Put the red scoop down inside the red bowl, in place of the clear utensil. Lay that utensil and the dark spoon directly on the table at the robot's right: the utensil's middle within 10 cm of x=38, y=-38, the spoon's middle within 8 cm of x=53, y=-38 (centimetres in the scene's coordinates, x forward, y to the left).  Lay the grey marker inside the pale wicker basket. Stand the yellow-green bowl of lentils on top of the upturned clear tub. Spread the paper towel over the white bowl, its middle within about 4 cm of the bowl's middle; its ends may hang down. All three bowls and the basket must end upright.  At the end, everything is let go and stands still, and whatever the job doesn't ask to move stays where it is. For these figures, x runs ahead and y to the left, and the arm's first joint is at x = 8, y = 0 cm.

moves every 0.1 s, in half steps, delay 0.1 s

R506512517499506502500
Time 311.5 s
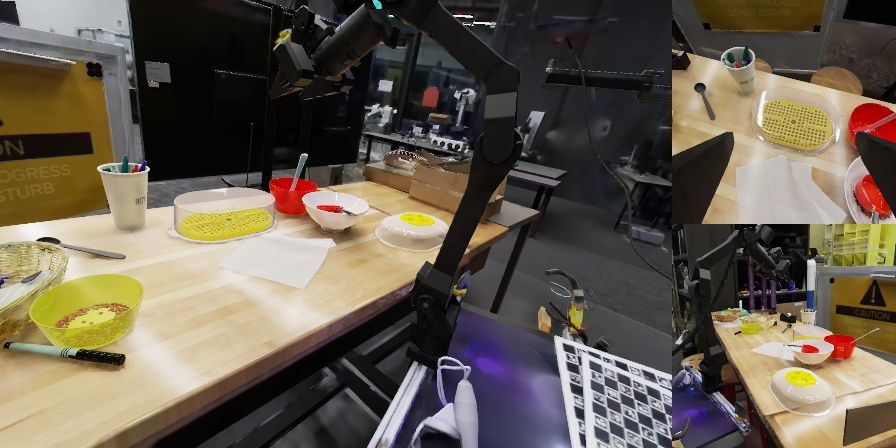C522 R473503410433565537548500588086

R510524536496512505500
R519542567492520510491
R529554588491526514491
R534568603490532515491
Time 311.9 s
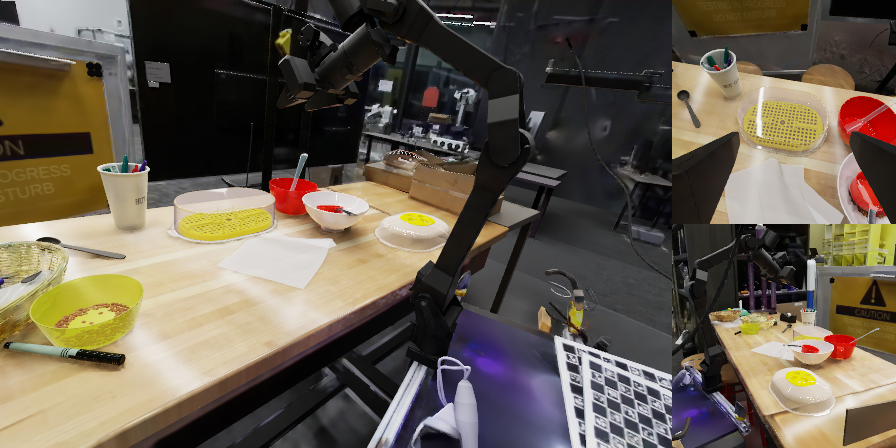C522 R476510420435563542557504582076

R535570605491534518495
R538570608490532520488
R536568610492528521500
R536568610492528521488
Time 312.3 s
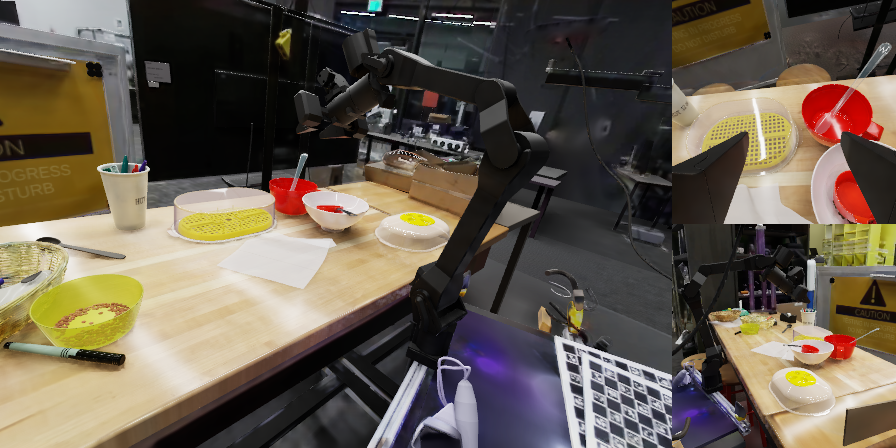C522 R484524442438558553573517566060

R534570607492528521500
R535570605493520519488
R535570605496516518500
R528558590497510514491
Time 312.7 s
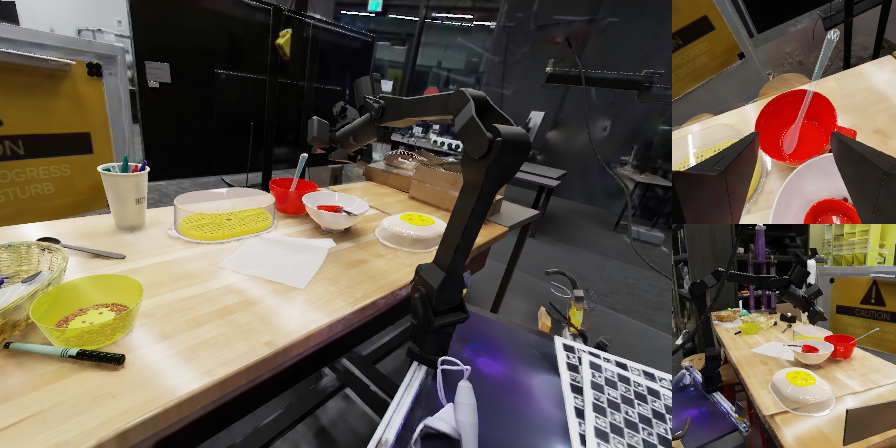C522 R491538464441553561580531551045

R523548575498508512500
R516534553499506508494
R514524537500504506500
R504512517
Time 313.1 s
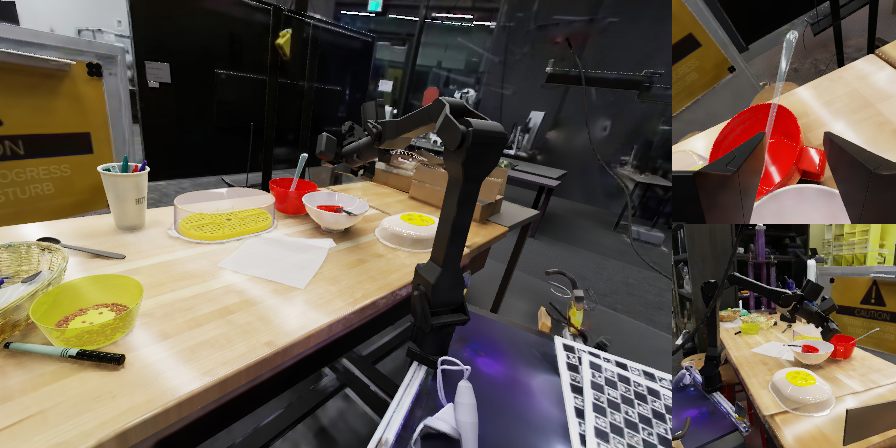C522 R496547477441549564581537546039

R502502505
hold
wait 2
R486500514499502508500
R478500530499502519500
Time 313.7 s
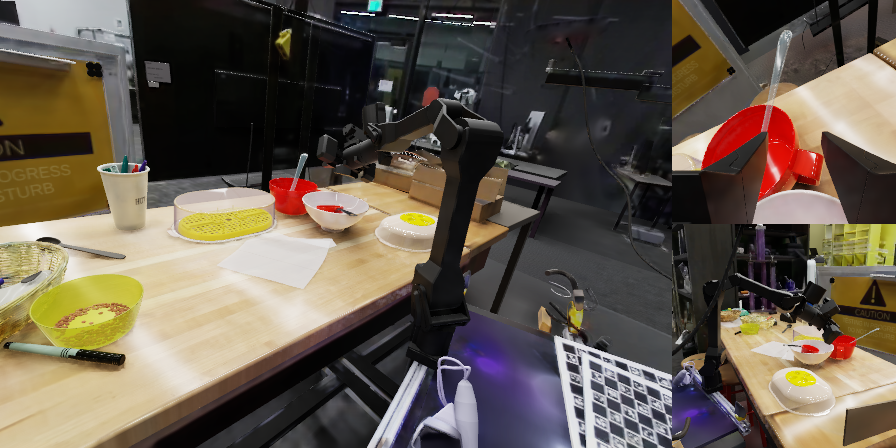C522 R496548479440549564580539545037

R462502550499502530500
R453504563500504539500
R446504569499504542500
R446504569499504542500
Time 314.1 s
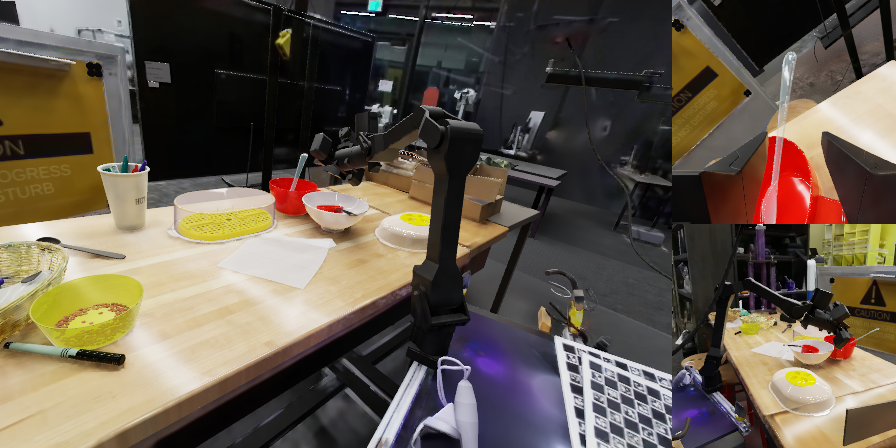C522 R488549489433535566571556542037

R454504560499502536500
R462502550500502528500
R468502539501502515500
R471506532
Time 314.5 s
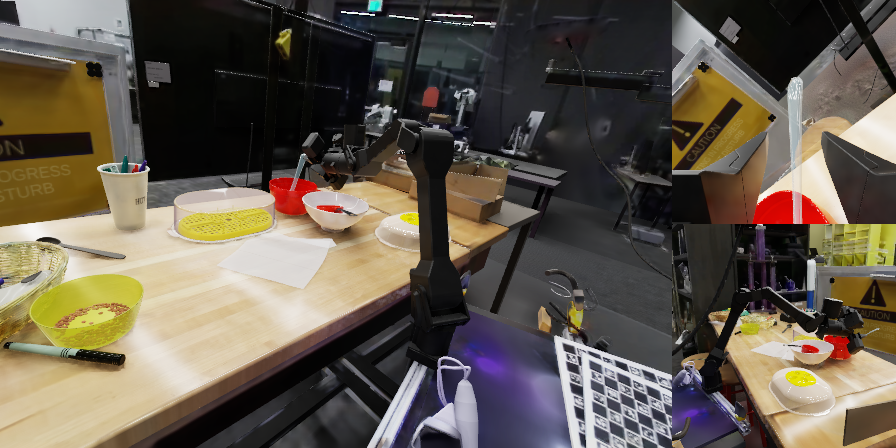C522 R479550501429520568558571540037

R470506529
R470504527
R479504522500500500496
R484506515
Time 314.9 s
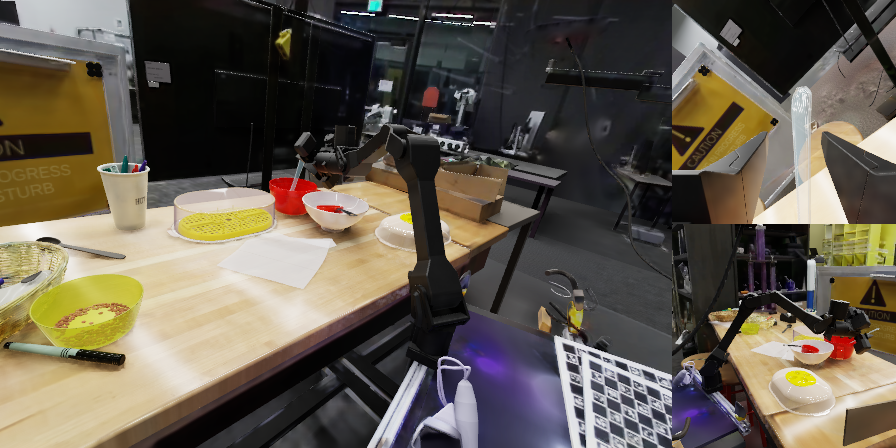C522 R474552506429519568558571541037

R493504508498500499464
R497504501498500499471
R500500500500500500482
hold
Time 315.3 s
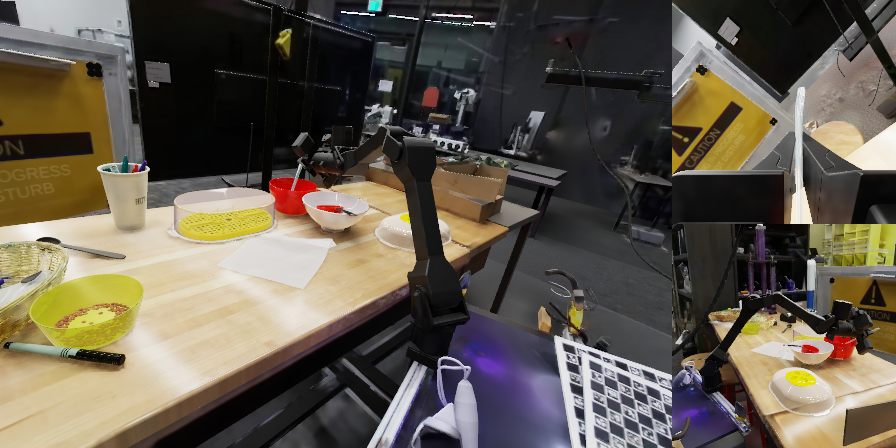C522 R473552508429520568558571540001

hold
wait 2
R503478497
R506454496
R519412490
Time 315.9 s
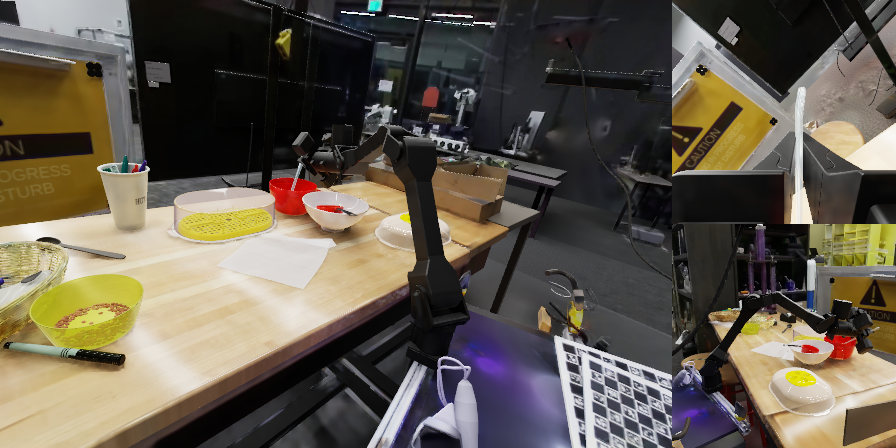C522 R473550508429520568558571540001

R534382489
R567394487493506489500
R591420485487512478500
R614454487482516470500
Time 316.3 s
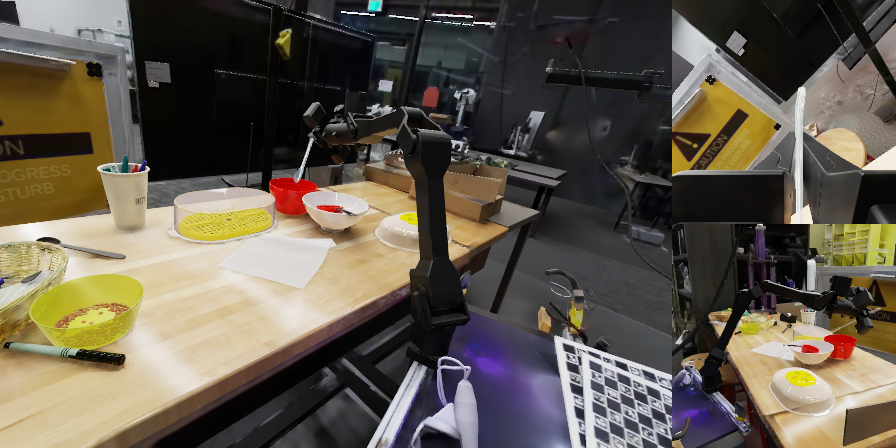C522 R482530506431525569562570537001

R621468490480518467500
R629510499476514467500
R629544508473512470500
R615582518472506479500
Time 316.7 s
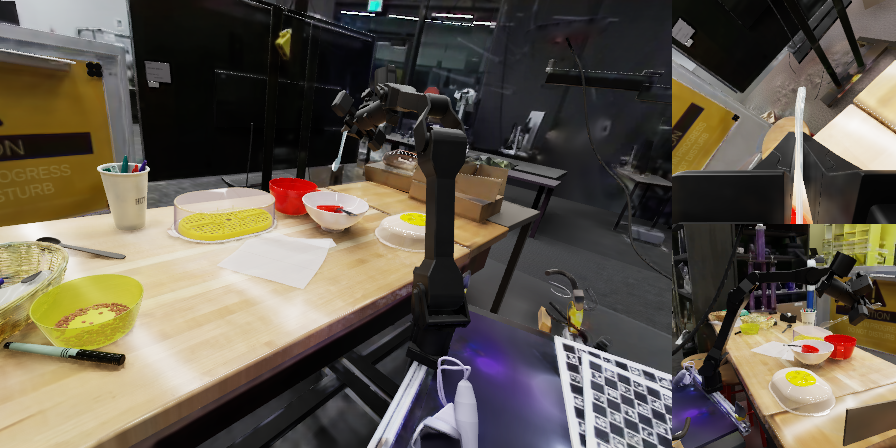C522 R507527505447548569579558520001

R598604522474504484500
R583614525475502486500
R577618527473502486500
R565624525473502486500
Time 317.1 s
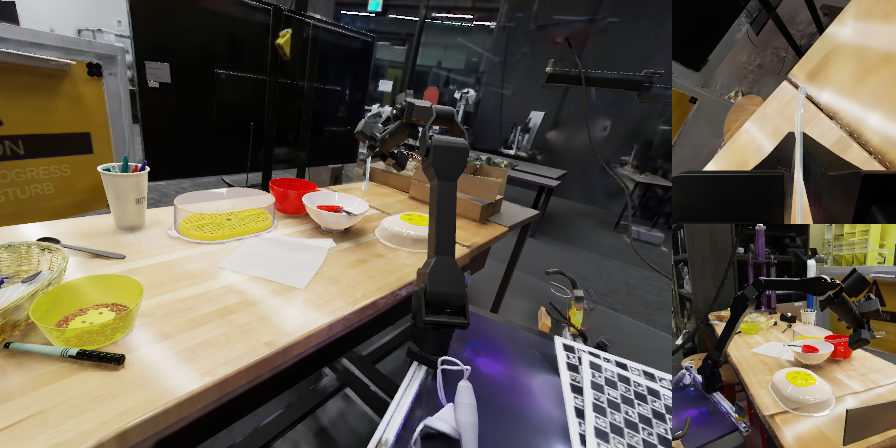C522 R527547509455566560585551507001

R555626519475502486500
R519610507471502493500
R489590496468500499500
R477556493478500500500
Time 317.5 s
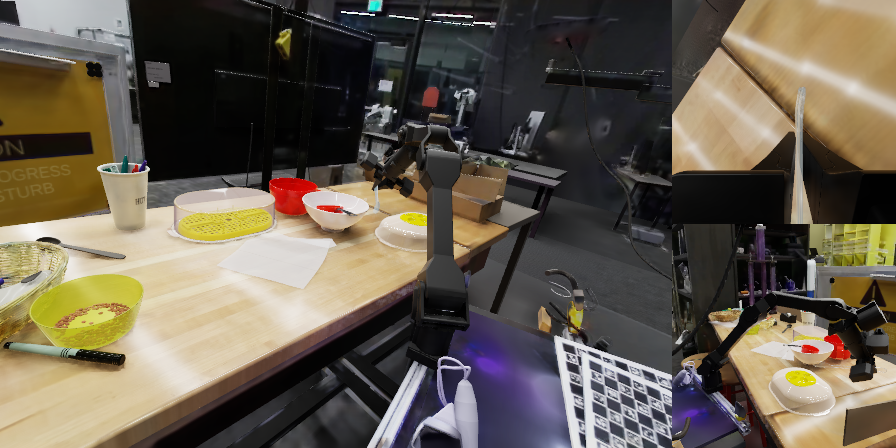C522 R535571511460580545589546497001

R487538495487500499500
R494526498
R494524498
R496516499
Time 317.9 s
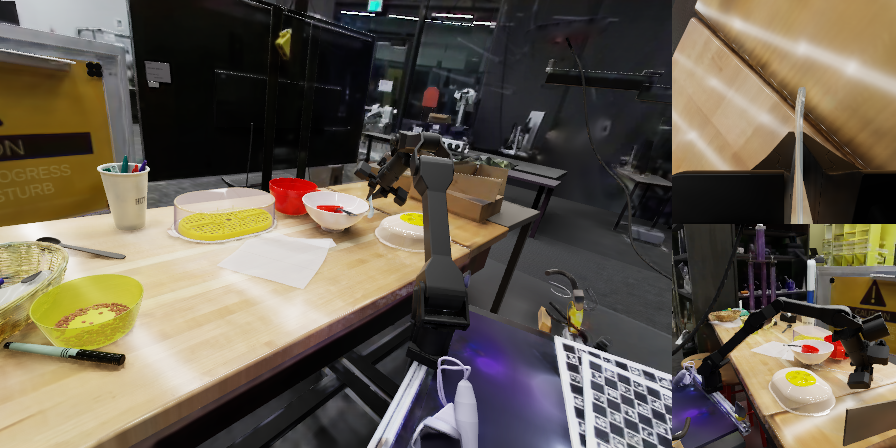C522 R532579509460583538589545494001

R497504501
hold
hold
hold
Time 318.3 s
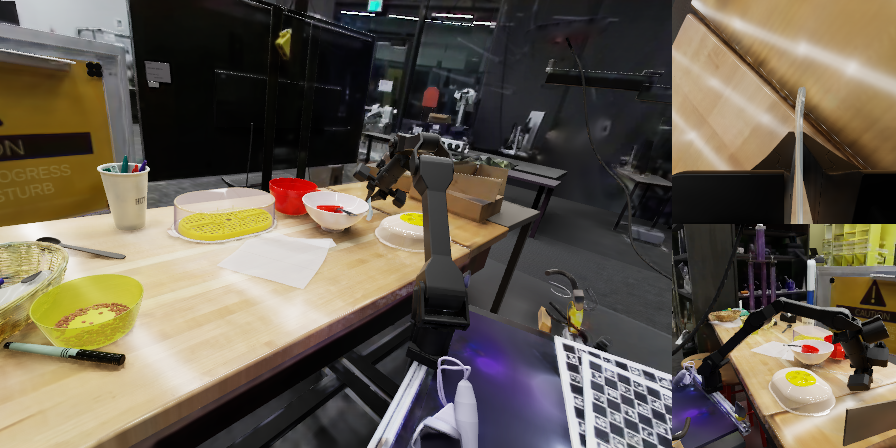C522 R531580509460583538589545494001

hold
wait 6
R501500498500500500526
R502500501500500500526
R503500499500500500521
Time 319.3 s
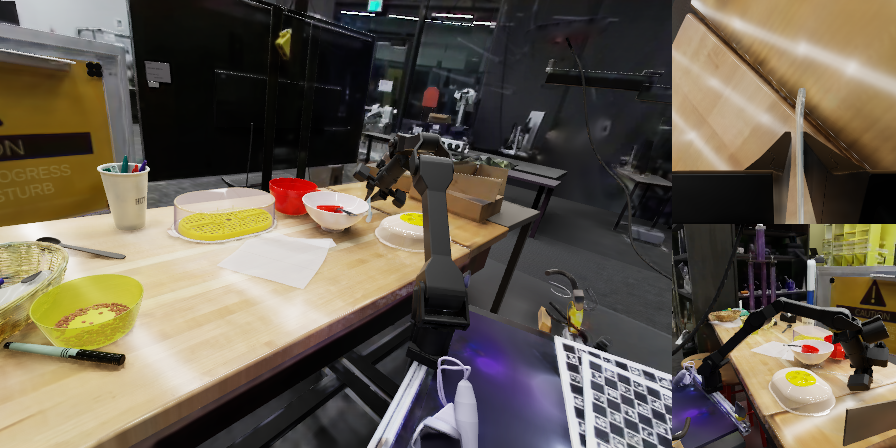C522 R531580509461583538589545494016

hold
hold
hold
hold
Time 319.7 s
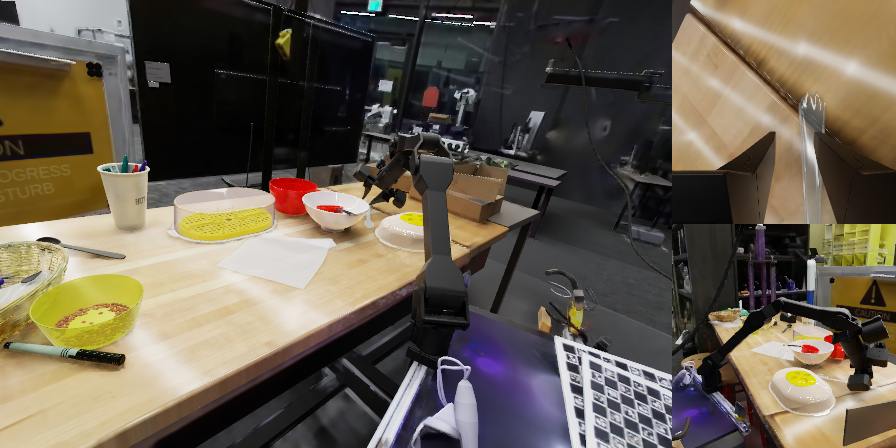C522 R531580509461583539589545494027

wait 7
R505478491
R513458483
R519424462507498498500
R519402443514496497500
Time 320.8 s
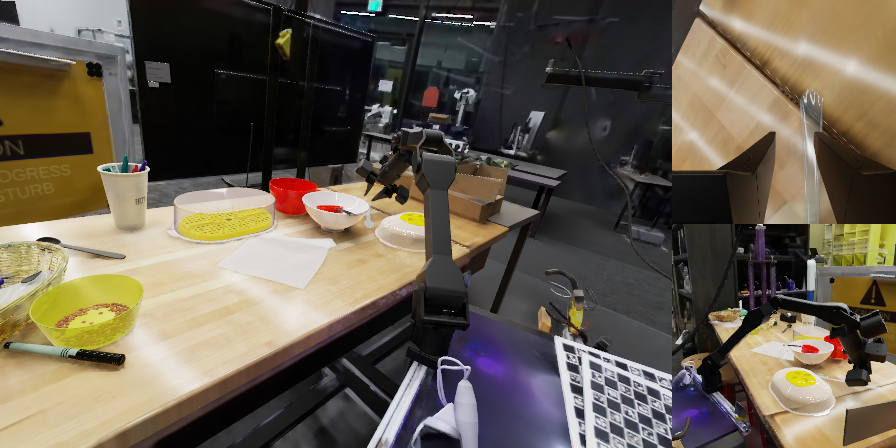C522 R533574507460583539589545494027

R495424406514488490500
R472452381510482485500
R455476365508474479500
R455480365508472478500
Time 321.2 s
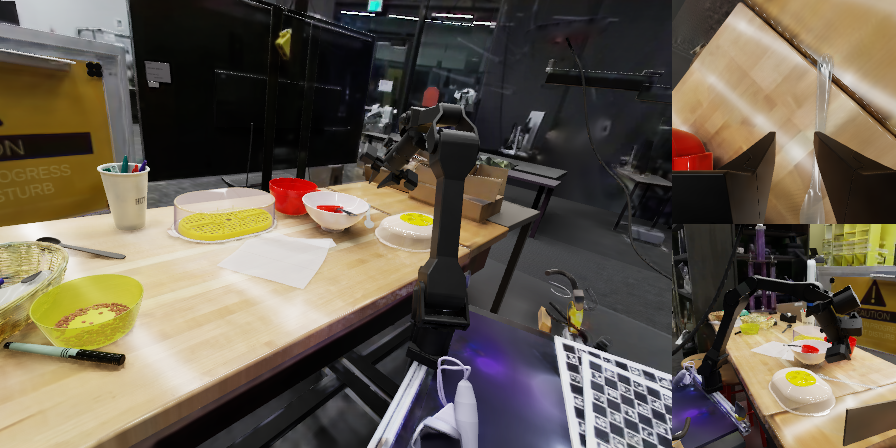C522 R531560487462582542592539506027

R457482366510468478505
R457484366510466480505
R454482367511466483505
R454484367511466483500
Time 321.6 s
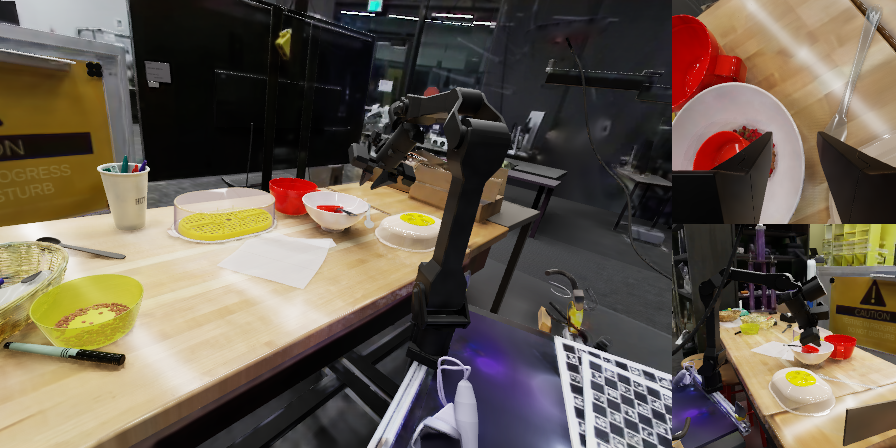C522 R522555460464584540592525530031

R460486384508472486500
R467488400507476488500
R477492429505484491500
R484494451504488495500
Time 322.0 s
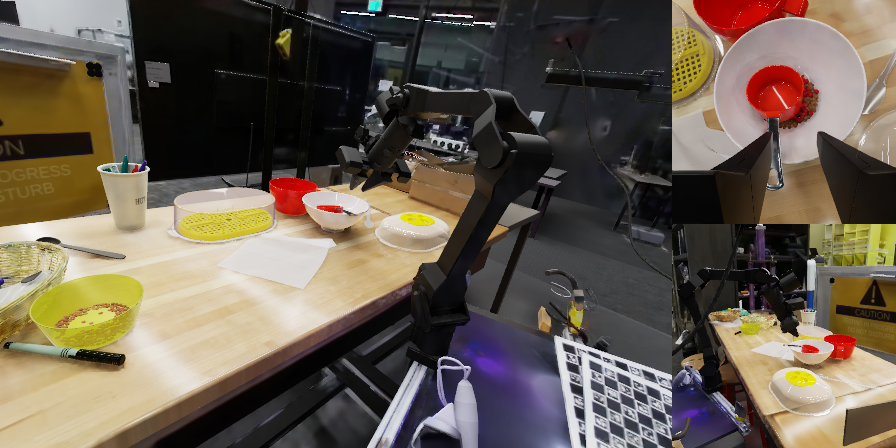C522 R514551438464585538586515549031

R493498478501494498500
R497500492
R500502500
hold
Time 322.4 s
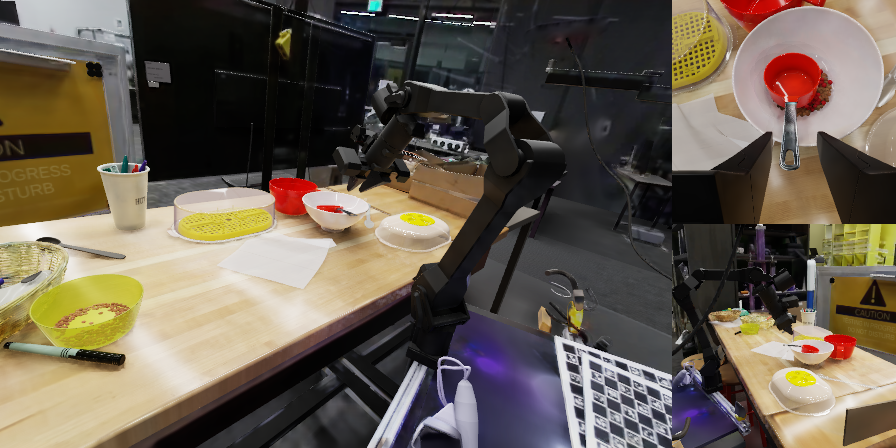C522 R513550434464586537584513552031

hold
R498502506491500495500
R496506509482498491500
R492512516466496483500
R488516521455496477500
R486516520453496478500
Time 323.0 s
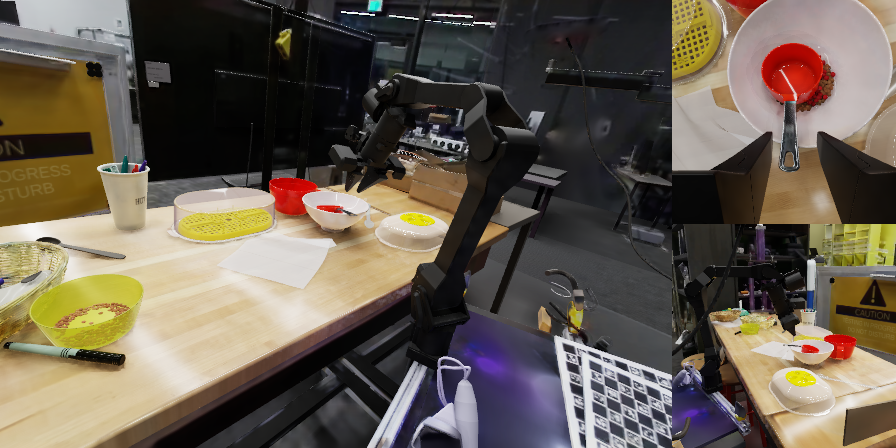C522 R511552436471593522585515551031

R487514517458496480500
R488522515471496485500
R488526515482496491500
R490532509487496495500
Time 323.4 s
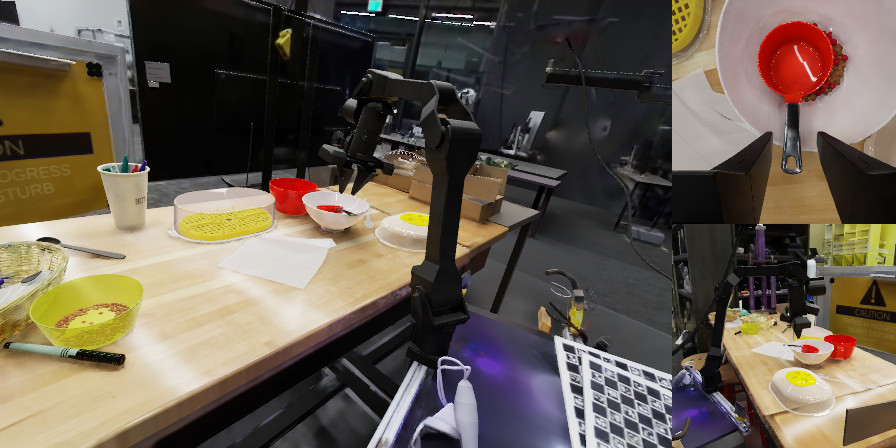C522 R509556439483598497585517550031

R492530503489498496500
R492532499489500494500
R494534498488500493500
R497528497491500496500
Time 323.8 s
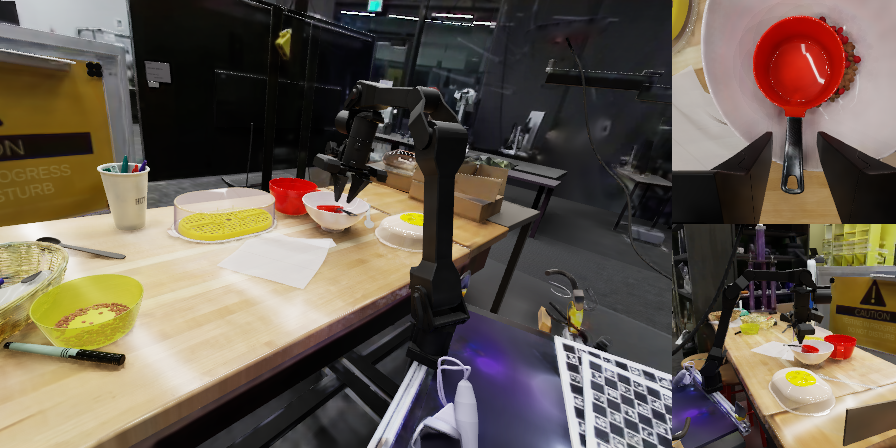C522 R507562440486598489585517550031

R499520497
R498510499500500500469
R500504500500500500469
R498502499500500500483
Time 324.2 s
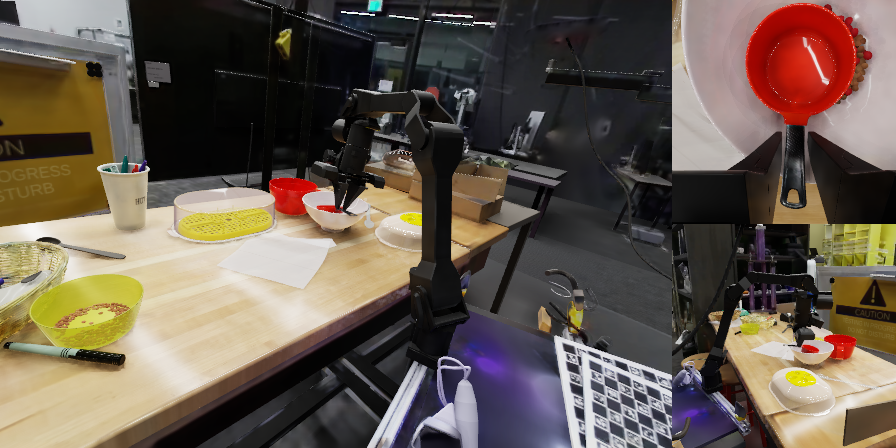C522 R507565439488598486585518549009

hold
hold
hold
hold
R500496500498500499534
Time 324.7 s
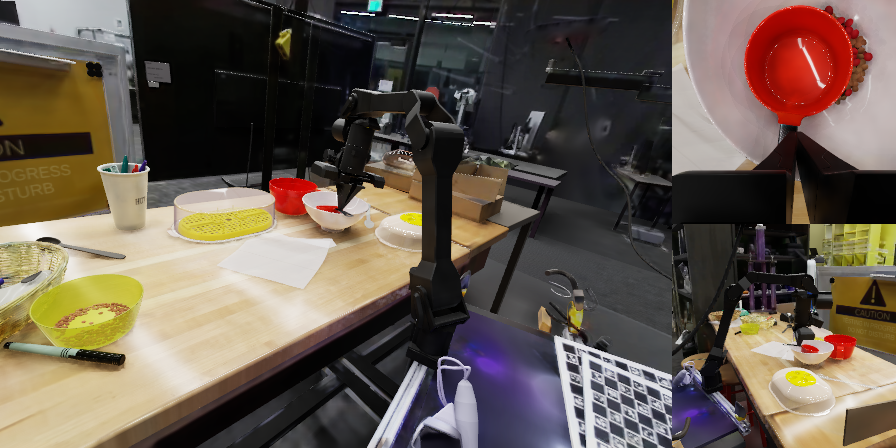C522 R507565439487598487585518549000

R502492501498500499534
R498492499499506497527
R495494496498510495505
R493498495498512495500
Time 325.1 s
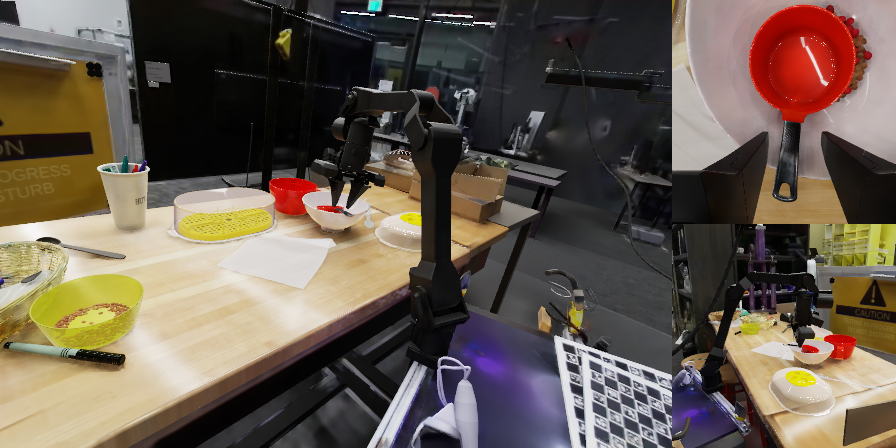C522 R507564439488598486587517547036

R495500496498512495500
R494508498497508497500
R496514499
R498516499500500500496
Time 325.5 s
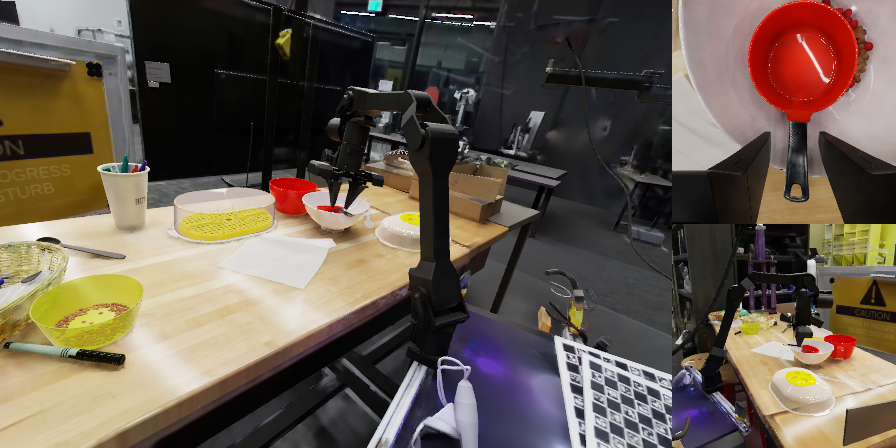C522 R506565439491598485590515540034

R498512499
R498506499500500500469
R497500501500500500474
R499500502500500500486
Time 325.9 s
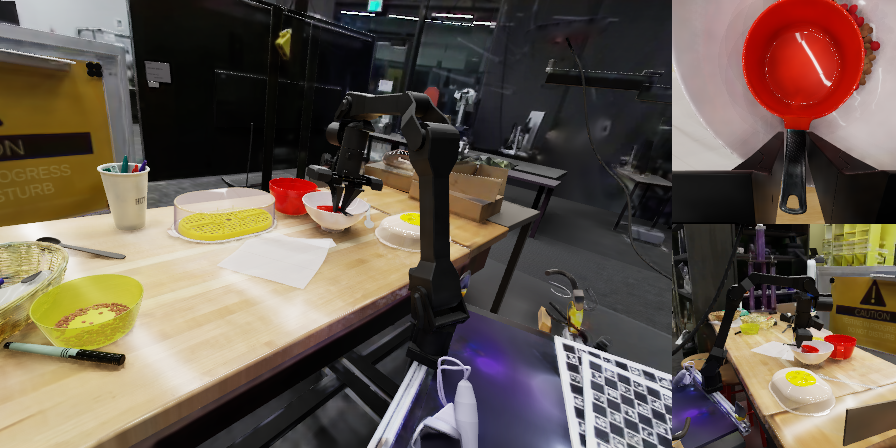C522 R506567438491598485590515541013

R500500500500500500490
R500500500500500500490
R500500500500500500490
R498480499504508506490
R498460499507516511490
R492428505514530520490
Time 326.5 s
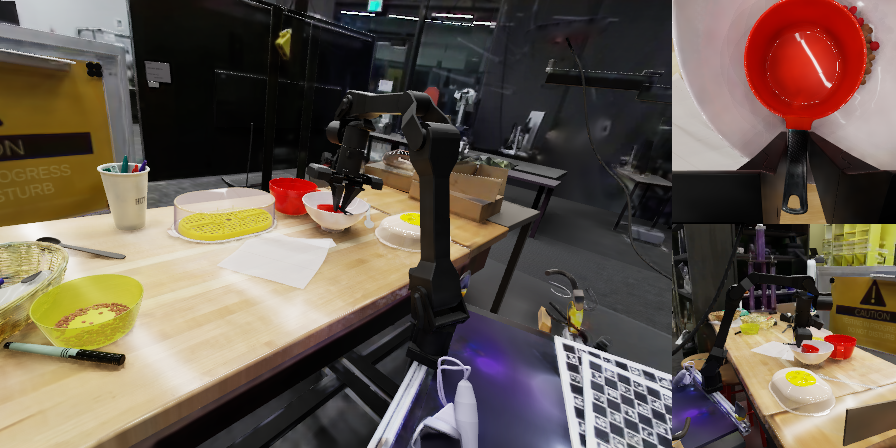C522 R506565438489598486591516538011

R489408513519538529490
R471420525515548529490
R456440537506552528490
R439466548498554527490
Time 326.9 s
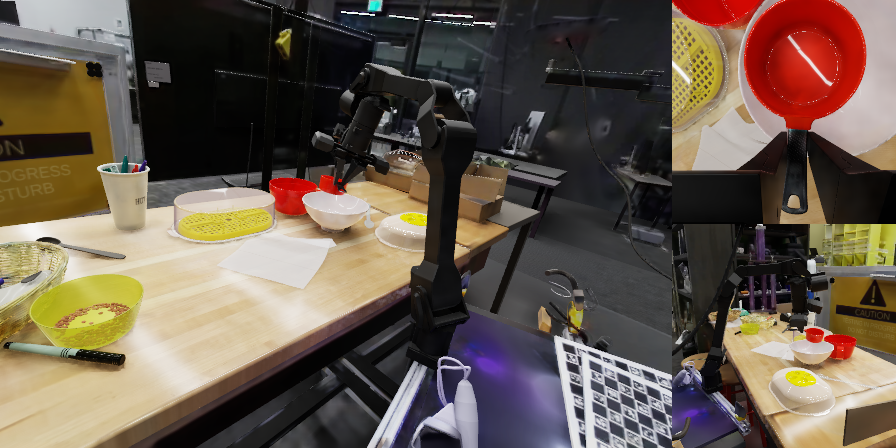C522 R502550443471596502595529514011

R432478556496554526490
R428488560495554526490
R425486562494554528490
R426486560491550531490
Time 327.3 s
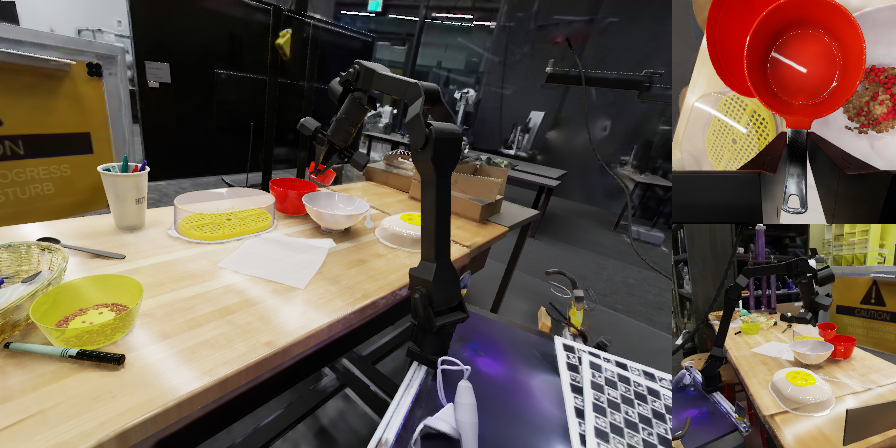C522 R488547454459590514587544476011

R429486559487548534490
R429490557487548536490
R431494557486548537490
R444518545483538523490
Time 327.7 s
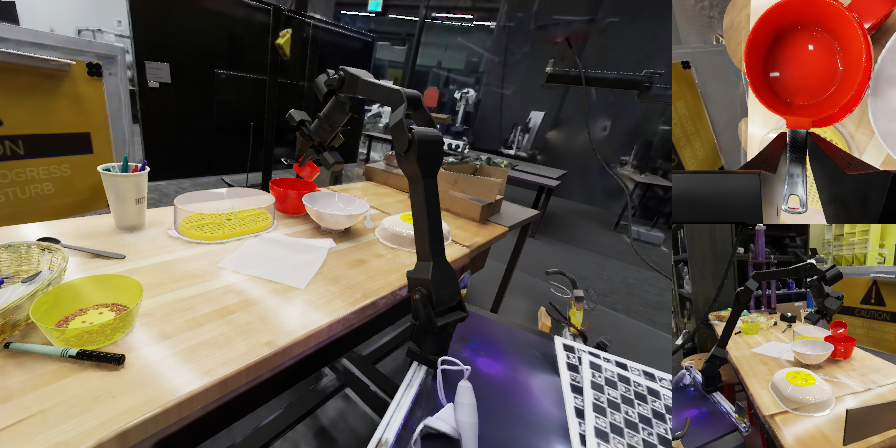C522 R474546465447581525562557446011

R459540534477526510490
R481560516478512496490
R494568504480504490490
R501556498486500491490
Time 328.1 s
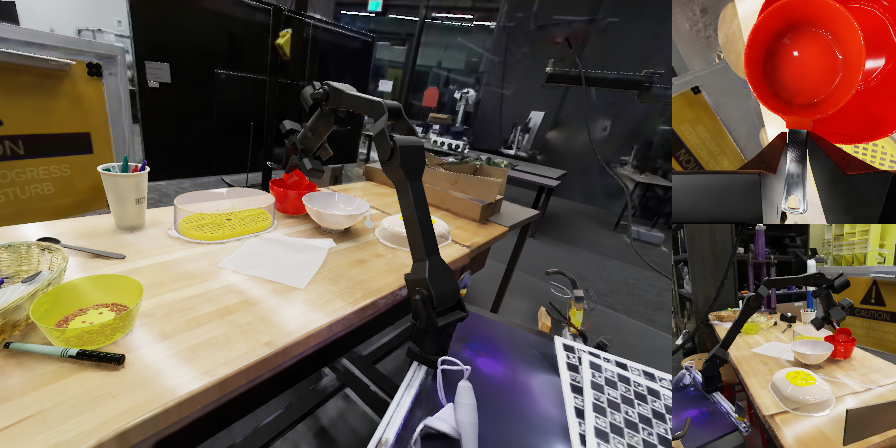C522 R467555471448582522549550429011

R500540500491500495490
R500530500495500496490
R498530499495500496490
R500518500
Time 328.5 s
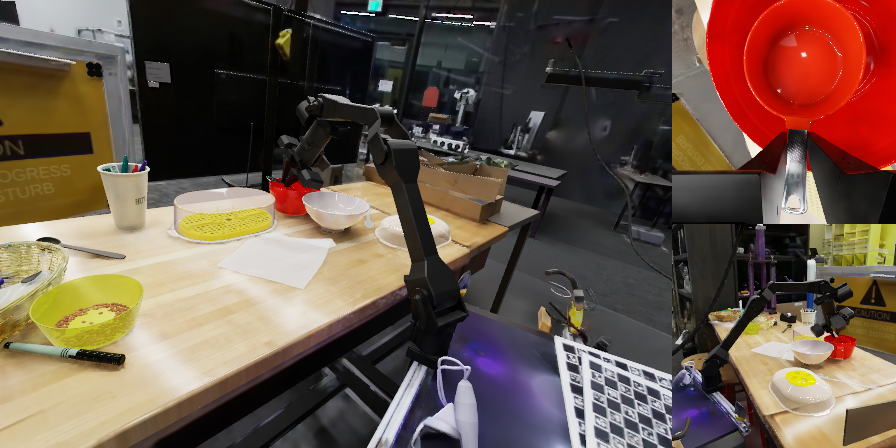C522 R468564470451586517551543426011

R498504499
hold
hold
hold
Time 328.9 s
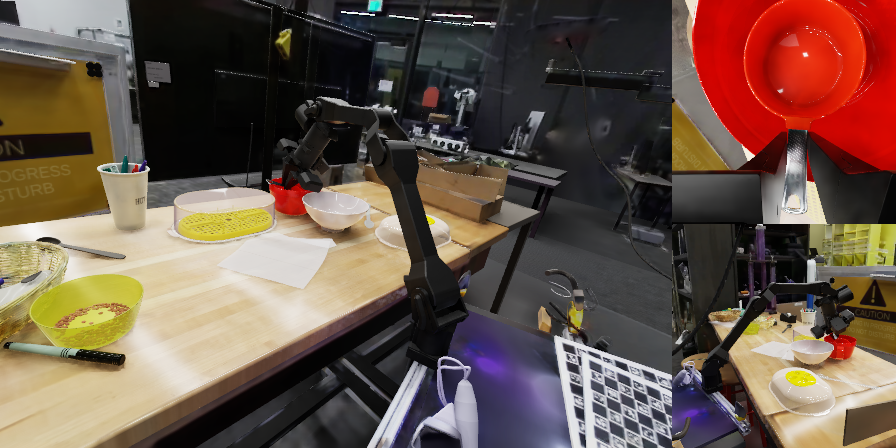C522 R468565470452586516551542425011

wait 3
R500500500500500500518
R500500500500500500518
R502502501500500500517
hold
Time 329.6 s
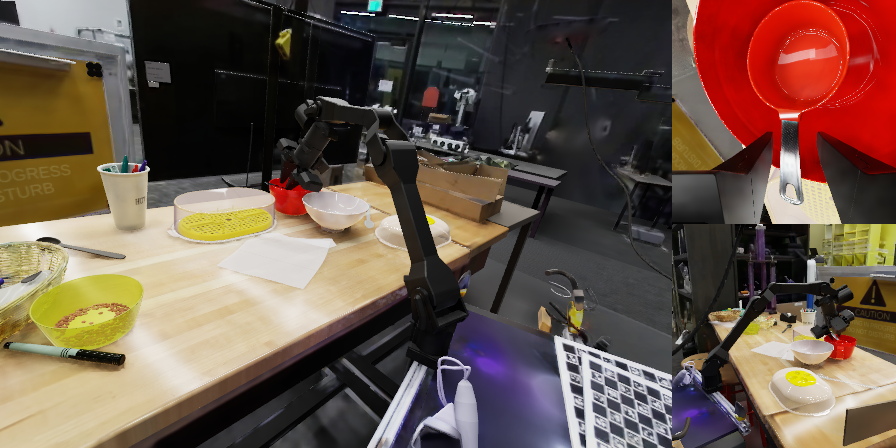C522 R468565470452586516551542425030

hold
hold
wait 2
R508478495
R516458491501500503500
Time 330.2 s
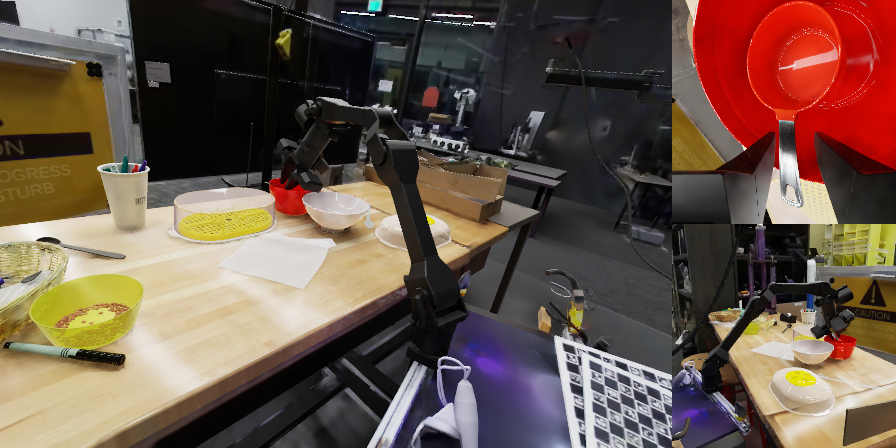C522 R468565470452586516551542425027

R525426479514498508500
R529408468524494511500
R515436433526474499500
R496470402525456484500
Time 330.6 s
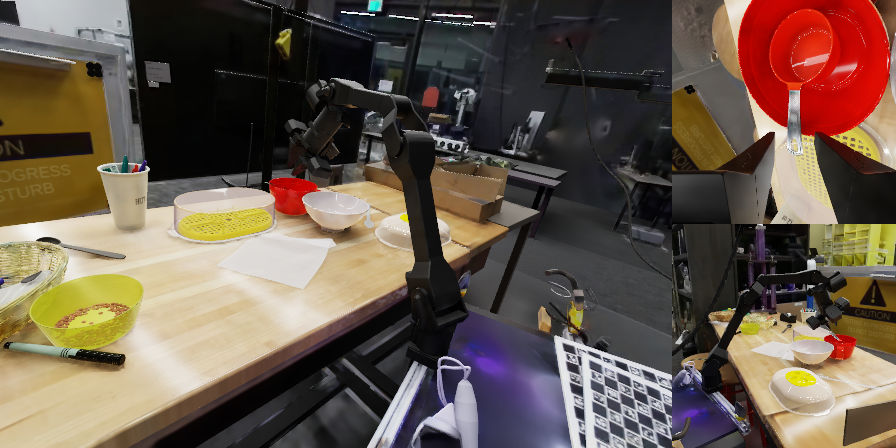C522 R472550465447582523552552432027

R482500384524448477500
R479508385526448478500
R479512387525448479500
R480510390525448479500
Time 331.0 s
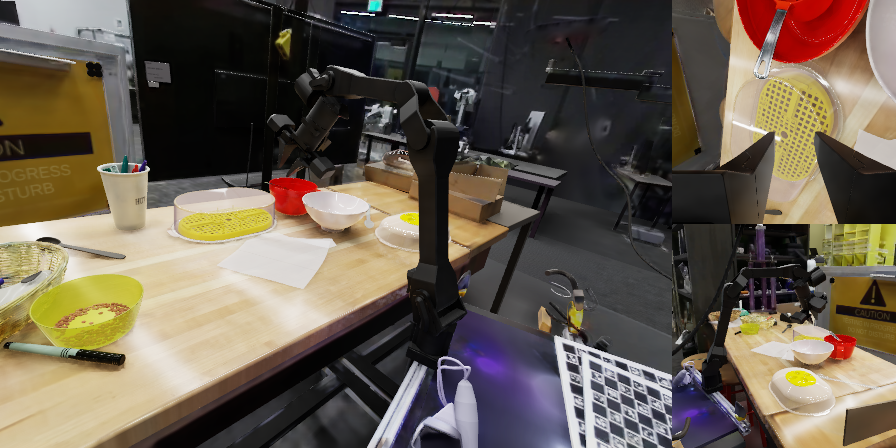C522 R469548443451585518577552465027

R481512392525448479500
R481510397526448482500
R479512396526446486500
R478510395526444488500
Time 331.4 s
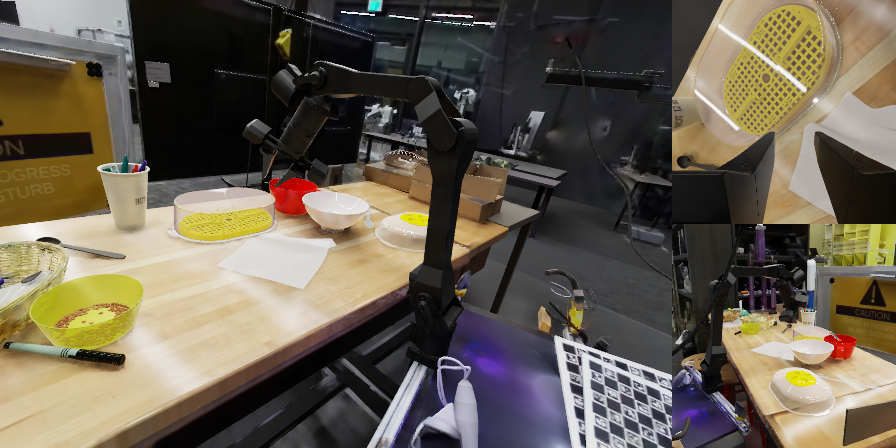C522 R465550422455588515589545506027

R478510393526444488505
R479508392526446488505
R479510396526444488500
R482510406524444488500
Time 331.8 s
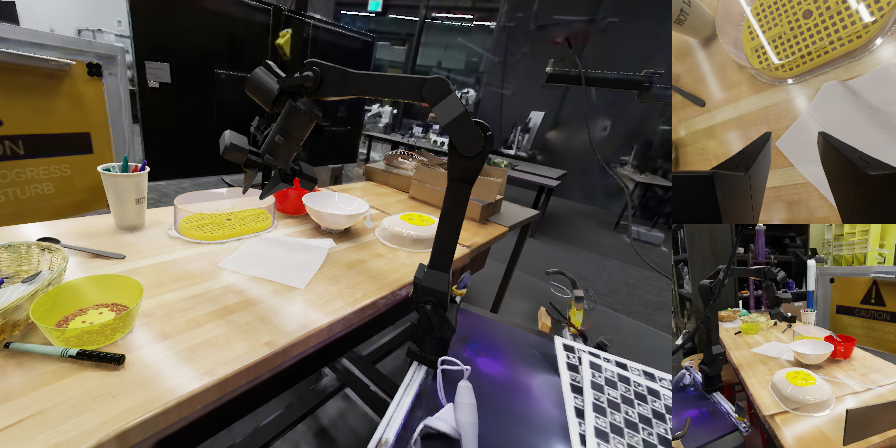C522 R460551400456589513581534547032

R484510413524446488500
R483508410526446488500
R482508407526446488500
R480510405526444488500
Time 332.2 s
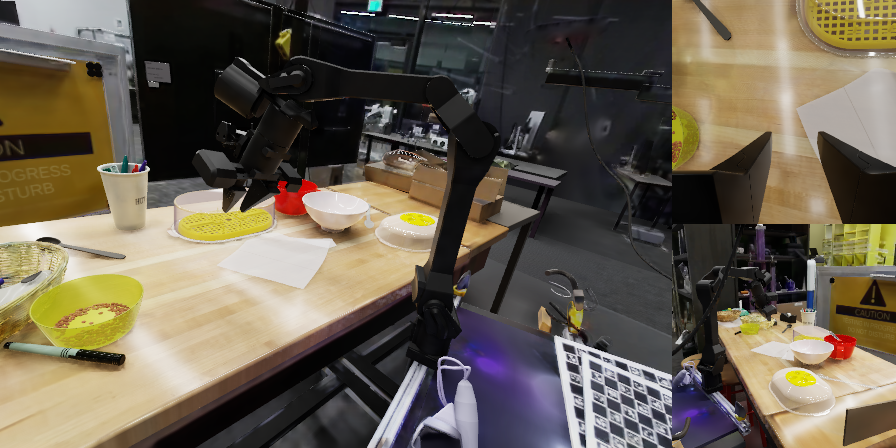C522 R456553381458590511558517579032

R479508402527444491500
R479508398527444495500
R478510395527446495500
R478510393529446496500
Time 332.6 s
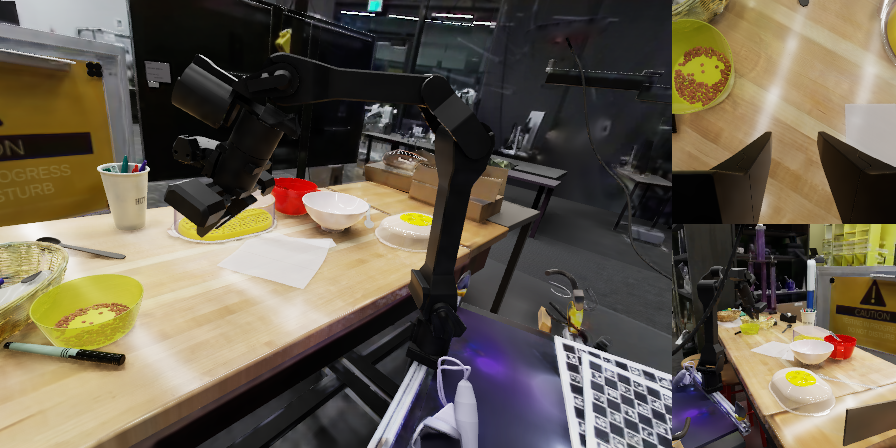C522 R452555361459591511523499597032

R477510391529446496500
R478512389527446495500
R479510402523454496500
R482508416520460497500
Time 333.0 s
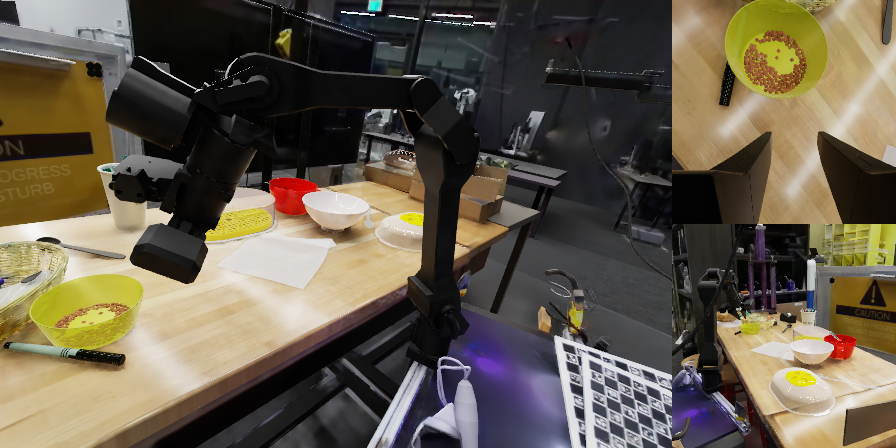C522 R448557339458590512485480597032

R487504444515472499505
R491504462511480500505
R495502485504492500500
R499502497
